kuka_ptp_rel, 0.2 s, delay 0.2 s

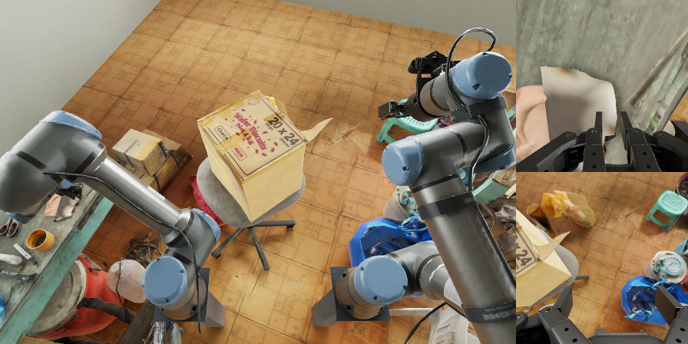R joints -72 -53 -113 -77 83 16, 368 -339 542, 47 1 -88, -1 -100 -1, 87. L joints -26 -135 -97 -38 90 60, 402 798 25, 0 0 -100, 4 -100 0, 21. Camera -162 19 1173, 50 2 -86, 0 -100 -2

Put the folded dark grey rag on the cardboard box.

L: PTP_REL {A1 0.01, A2 -0.21, A3 0.03, A4 0.20, A5 0.00, A6 -0.07}
L: GRIP(21.0)
